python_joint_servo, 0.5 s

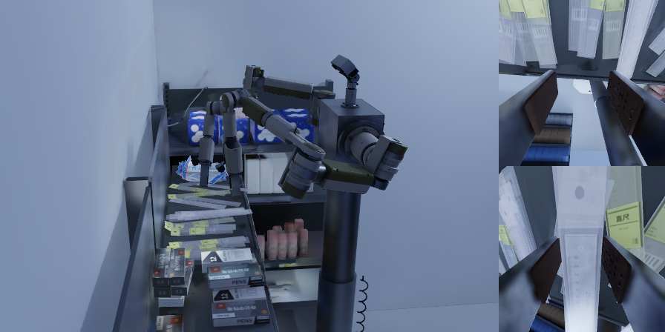R joints 8 72 -83 -79 -67 -108, 550 -37 64, 12 42 -90, -10 -90 -43, 39. L joints -23 58 -93 -115 101 -68, 450 243 153, -7 -3 -100, 8 -100 2, 50. Camera 566 1774 793, -10 -93 -34, -99 11 0
right.servo_j([0.131, 1.253, -1.454, -1.383, -1.176, -1.886])
right.gripper.move(0.039)
left.servo_j([-0.401, 1.010, -1.618, -2.001, 1.771, -1.190])
left.gripper.move(0.050)

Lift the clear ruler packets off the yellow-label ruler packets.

right.servo_j([0.120, 1.690, -1.004, -1.492, -1.473, -1.811])
right.gripper.move(0.035)
left.servo_j([-0.397, 1.012, -1.621, -2.000, 1.766, -1.188])
left.gripper.move(0.049)
